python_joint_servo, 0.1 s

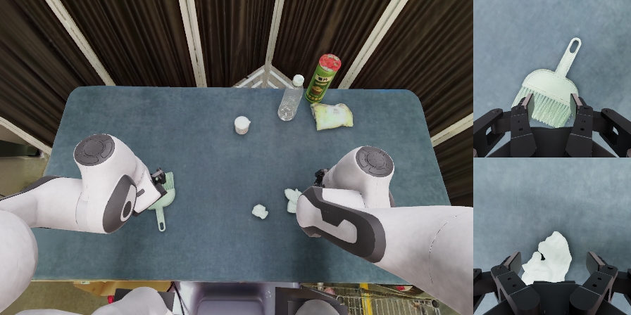R joints 1 -5 -1 -165 -1 160 34, 350 -254 77, 0 0 -100, -98 -19 0, 82. L joints -6 -16 8 -169 4 154 89, 327 256 105, 0 0 -100, -70 71 0, 46. Camera 160 -1 851, 37 1 -93, 7 -100 1
right.servo_j([0.018, -0.093, -0.025, -2.881, -0.010, 2.785, 0.597])
right.gripper.move(0.082)
left.servo_j([-0.099, -0.273, 0.139, -2.953, 0.076, 2.679, 1.547])
left.gripper.move(0.046)

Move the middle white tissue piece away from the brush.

right.servo_j([0.019, 0.017, -0.026, -2.872, -0.002, 2.885, 0.581])
left.servo_j([-0.102, -0.264, 0.140, -2.947, 0.074, 2.679, 1.550])
